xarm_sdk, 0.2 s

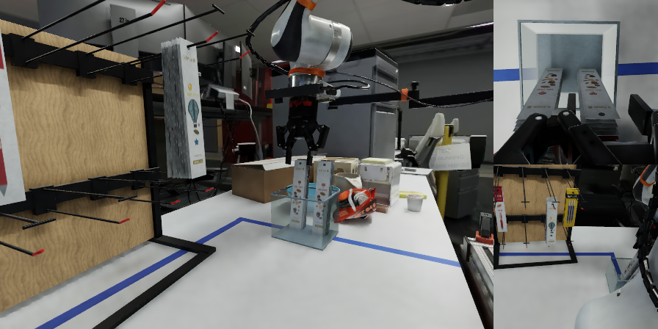R 431 -220 183, 1 18 -98, 100 -6 0, 53. Camera 191 398 267, 54 -83 -13, -84 -54 -2
arm.set_servo_cartesian([431.2, -220.1, 182.7, 179.9, -10.5, 86.6])
arm.set_gripper_position(522)

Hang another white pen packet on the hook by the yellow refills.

arm.set_servo_cartesian([429.3, -219.8, 183.7, 180.2, -10.7, 86.4])
arm.set_gripper_position(527)
